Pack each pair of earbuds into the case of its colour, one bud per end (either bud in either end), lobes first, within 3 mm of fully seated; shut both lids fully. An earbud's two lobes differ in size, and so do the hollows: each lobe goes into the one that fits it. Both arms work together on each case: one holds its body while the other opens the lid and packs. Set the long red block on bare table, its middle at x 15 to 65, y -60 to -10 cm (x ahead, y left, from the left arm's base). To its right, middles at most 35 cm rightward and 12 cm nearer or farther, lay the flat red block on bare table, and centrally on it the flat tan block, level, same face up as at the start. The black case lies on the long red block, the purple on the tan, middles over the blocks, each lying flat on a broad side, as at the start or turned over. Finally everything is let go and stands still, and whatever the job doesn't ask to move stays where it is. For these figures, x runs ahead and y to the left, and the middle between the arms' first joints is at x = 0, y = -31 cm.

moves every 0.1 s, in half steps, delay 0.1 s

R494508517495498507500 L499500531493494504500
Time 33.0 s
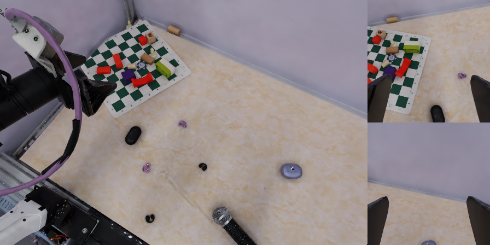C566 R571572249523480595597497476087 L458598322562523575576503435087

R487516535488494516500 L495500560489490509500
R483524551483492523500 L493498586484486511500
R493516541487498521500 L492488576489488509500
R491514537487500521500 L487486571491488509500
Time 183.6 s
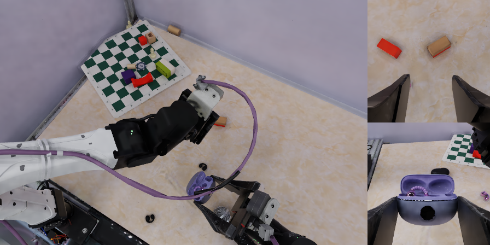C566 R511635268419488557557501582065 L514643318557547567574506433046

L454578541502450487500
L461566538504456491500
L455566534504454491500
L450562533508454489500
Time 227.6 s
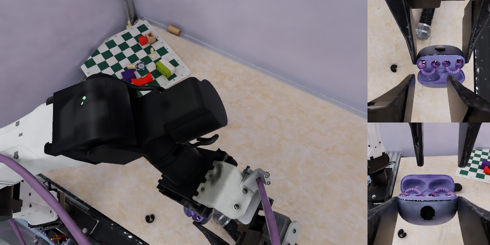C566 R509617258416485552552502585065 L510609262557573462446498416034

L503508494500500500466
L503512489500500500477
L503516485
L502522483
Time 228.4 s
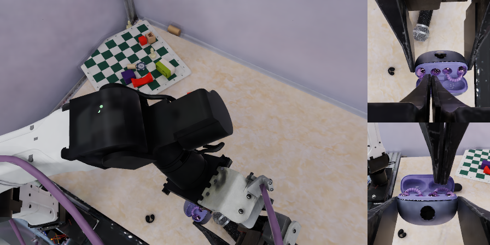C566 R509617258416485552552502585065 L512613260555574461445497416000

L498508488
L499512489
L500514491
L498510492503494498500
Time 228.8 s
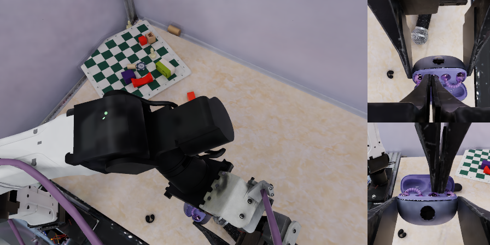C566 R509617258416485552552502585065 L513615259556573461445497417000

L496502493503494498500
L493500495503494498500
L491502496
L492502498503494501500
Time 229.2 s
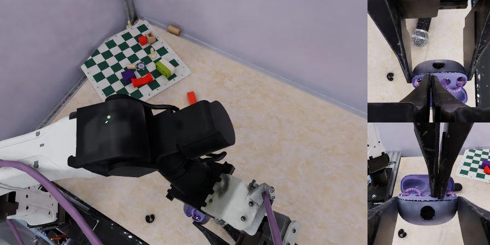C566 R509617258416485551552502586065 L514615259556573461445498417000

L490502499
L490502499
L493502499
hold
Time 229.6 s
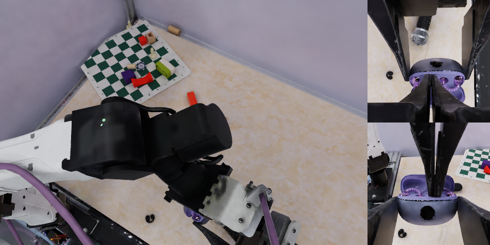C566 R509617258416485551552502586065 L513615258557573462446498416000

hold
hold
hold
hold
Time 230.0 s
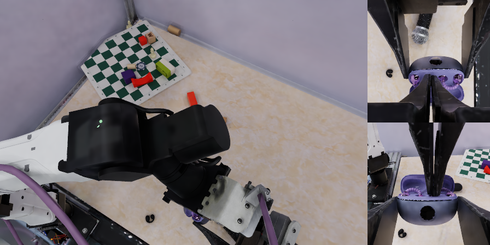C566 R509617258416485551552502586065 L512615258557573463447499415000

L502504499
L503506498
L503504498
L503502498
hold
L503502498
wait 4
L495492503
L488480507
L479464507
L471446509
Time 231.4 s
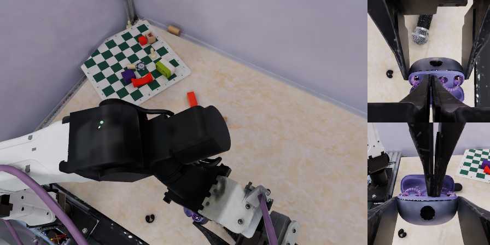C566 R509617258416485551552502586065 L512615258557573463447499415000

L476452506
L481470506
L485496506498502505500
L488500507
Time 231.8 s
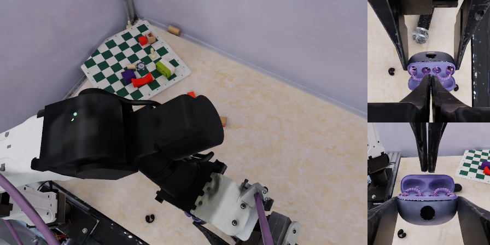C566 R509617258416485551552502586065 L510609258559572464447500415000

L493496508
L496496509
L498496505
hold
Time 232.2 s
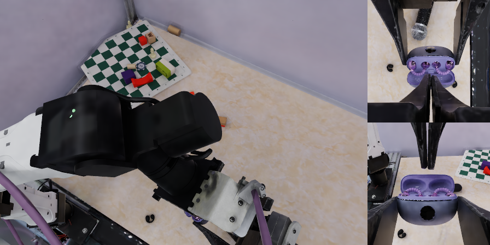C566 R509617258416485551552502586065 L509609259558573464448499415000

hold
hold
hold
hold
